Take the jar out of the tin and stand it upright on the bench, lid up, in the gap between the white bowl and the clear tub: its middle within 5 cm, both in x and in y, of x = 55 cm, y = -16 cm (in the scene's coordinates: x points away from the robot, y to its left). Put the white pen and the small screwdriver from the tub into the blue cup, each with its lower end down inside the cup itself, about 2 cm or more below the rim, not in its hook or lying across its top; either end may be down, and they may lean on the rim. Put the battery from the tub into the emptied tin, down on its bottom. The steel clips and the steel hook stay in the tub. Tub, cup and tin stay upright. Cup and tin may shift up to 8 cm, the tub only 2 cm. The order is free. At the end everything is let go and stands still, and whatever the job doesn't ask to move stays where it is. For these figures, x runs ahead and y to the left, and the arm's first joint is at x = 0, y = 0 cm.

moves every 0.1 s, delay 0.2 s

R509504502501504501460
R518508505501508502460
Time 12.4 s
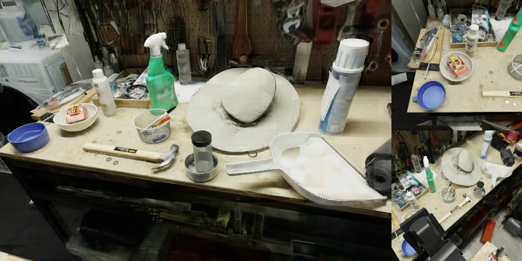C536 R375556380520566572596500473074

R529516507501514504460
R535526507500517506481
R529531506497515507500
R531537506495516508500
R534538509496517508500
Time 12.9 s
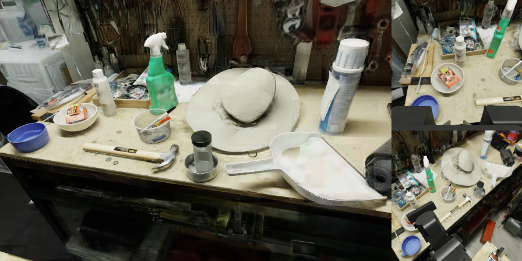C536 R385555383530560574591504459019

R532537508496516508500
R533540507496517508500
R535539508497519509500
R531537506496517508500
R533540506496518509500
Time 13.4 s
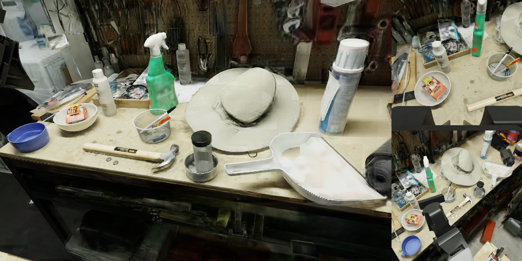C536 R398560388541559570581511443019

R536540507497519509500
R533538505497517508500
R534539505497518508500
R536536507499519508500
R532533506499517507500
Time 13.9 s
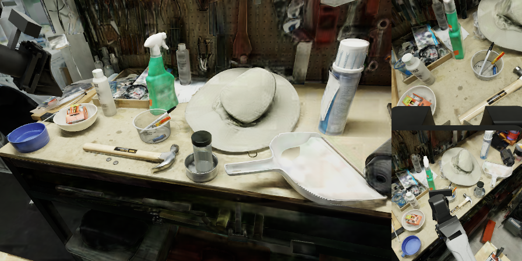C536 R409567391549561562568517429019

R535533506499519508500
R538528508501520507500
R535522508501518505500
R536524508501518506500
R538525509502519506500
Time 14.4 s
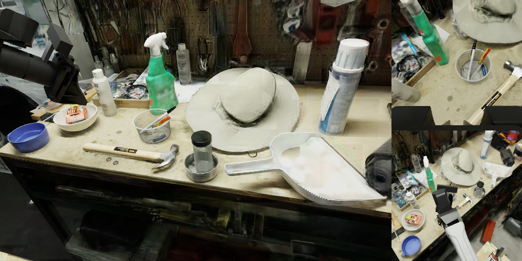C536 R423576394558564551548523415019

R534524507501518506500
R536528506501519506500
R537528507501519506500
R533527506501518506500
R530528503500517506500
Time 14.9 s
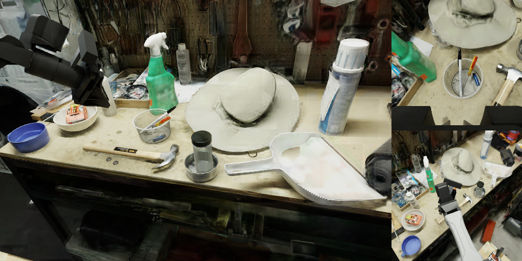C536 R435580398564565542531529409019

R526526502500515506500
R524523503500513505500
R521522502499511504500
R518522501499510504500
R513521500498507504500
